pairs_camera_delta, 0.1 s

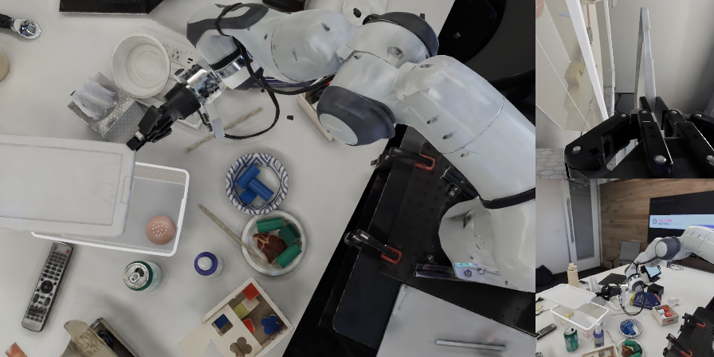R -286 -72 1128, -71 69 -15, -1 -22 -98, 12. Camera 1264, 0 -20 -98

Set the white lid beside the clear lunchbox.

position x=-11 y=+5 z=+14 rotation rx=+1.1 ry=+0.8 rz=-0.2 grip=-12
